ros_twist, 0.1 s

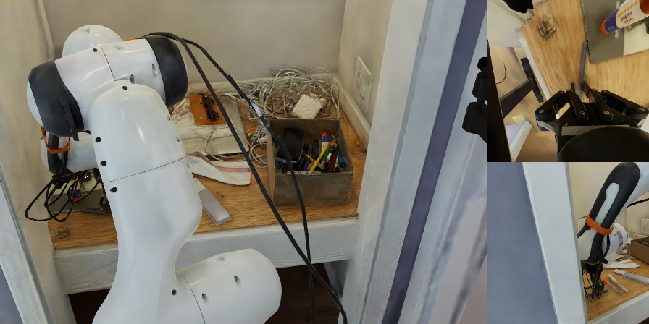R 573 204 21, -2 -3 -100, 99 -16 -1, 28. Camera -445 -40 961, 78 -5 -62, -7 -100 0

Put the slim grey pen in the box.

twist: {linear: {x: -0.005, y: 0.003, z: -0.002}, angular: {x: 0.00, y: 0.00, z: 0.00}}
gripper: {position: 0.028}
